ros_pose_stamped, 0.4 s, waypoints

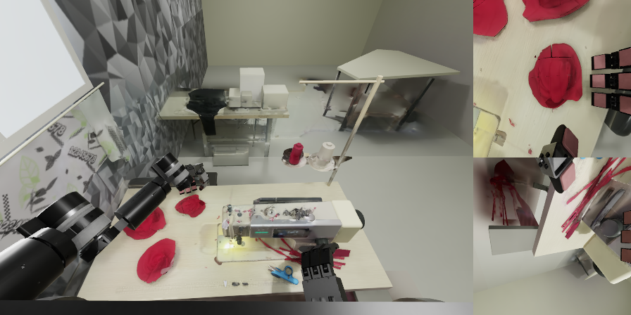R 288 -292 106, 61 29 -73, 67 -69 29, 106, tips -34 87 165, 41 198 217, 36 224 192, 34 245 163. L 731 212 84, 48 -65 -59, -15 -72 68, 75, tips -27 -96 160, -11 -174 183, -17 -198 159, -17 -216 129. Base. Camera 107 0 884, 73 1 -68, 1 -100 -1
right_pose: {position: {x: 0.2884, y: -0.2925, z: 0.1058}, orientation: {x: -0.843, y: -0.395, z: -0.364, w: 0.000}}
right_gripper: {position: 0.1062}
right_thumb: {thumb_x: -0.0335, thumb_y: 0.0867, thumb_z: 0.1654}
right_index: {index_x: 0.0407, index_y: 0.1979, index_z: 0.2169}
right_middle: {middle_x: 0.0357, middle_y: 0.2241, middle_z: 0.1922}
right_ring: {ring_x: 0.0337, ring_y: 0.2454, ring_z: 0.1630}
left_pose: {position: {x: 0.7314, y: 0.2120, z: 0.0838}, orientation: {x: 0.892, y: 0.025, z: 0.256, w: 0.373}}
left_gripper: {position: 0.0753}
left_thumb: {thumb_x: -0.0270, thumb_y: -0.0958, thumb_z: 0.1604}
left_index: {index_x: -0.0106, index_y: -0.1742, index_z: 0.1826}
left_middle: {middle_x: -0.0170, middle_y: -0.1976, middle_z: 0.1586}
left_ring: {ring_x: -0.0170, ring_y: -0.2158, ring_z: 0.1294}
base: {forward: 0.0000, left: 0.0000, turn_left: 0.000}

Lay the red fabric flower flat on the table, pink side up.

right_pose: {position: {x: 0.2884, y: -0.2925, z: 0.1059}, orientation: {x: -0.843, y: -0.395, z: -0.365, w: -0.001}}
right_thumb: {thumb_x: -0.0332, thumb_y: 0.0870, thumb_z: 0.1650}
right_index: {index_x: 0.0413, index_y: 0.1973, index_z: 0.2163}
right_middle: {middle_x: 0.0360, middle_y: 0.2239, middle_z: 0.1921}
right_ring: {ring_x: 0.0343, ring_y: 0.2456, ring_z: 0.1631}
left_pose: {position: {x: 0.7293, y: 0.2140, z: 0.0698}, orientation: {x: 0.892, y: 0.041, z: 0.259, w: 0.369}}
left_gripper: {position: 0.0751}
left_thumb: {thumb_x: -0.0277, thumb_y: -0.0954, thumb_z: 0.1608}
left_index: {index_x: -0.0110, index_y: -0.1736, index_z: 0.1822}
left_middle: {middle_x: -0.0174, middle_y: -0.1970, middle_z: 0.1582}
left_ring: {ring_x: -0.0173, ring_y: -0.2154, ring_z: 0.1292}
